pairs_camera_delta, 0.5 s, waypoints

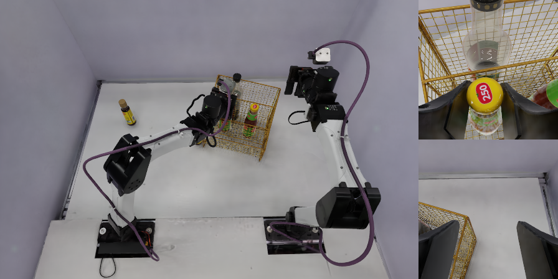R 317 -204 848, 2 -68 73, 100 1 -2, 68. L 74 -150 951, 47 -64 61, 88 41 -24, 32. Camera 950, 0 -51 -86

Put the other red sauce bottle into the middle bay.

R: position x=+0 y=+0 z=+0 rotation rx=+0.2 ry=+0.5 rz=+0.2 | L: position x=-2 y=+3 z=+2 rotation rx=-0.9 ry=-0.9 rz=+0.6 grip=-32
